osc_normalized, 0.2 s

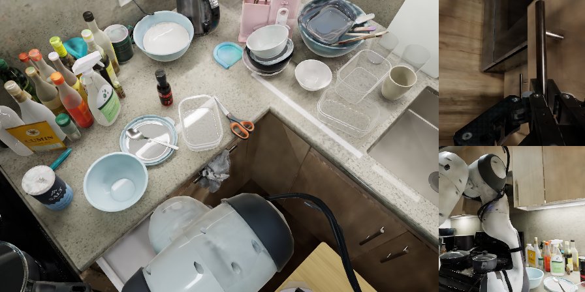R 322 53 -83, 36 54 -76, 90 2 44, 13. Camera 173 30 1000, 34 -32 -88, -68 -73 0

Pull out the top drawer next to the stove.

[0.000, 0.000, 0.000, 0.003, -0.007, -0.001, 0.99]
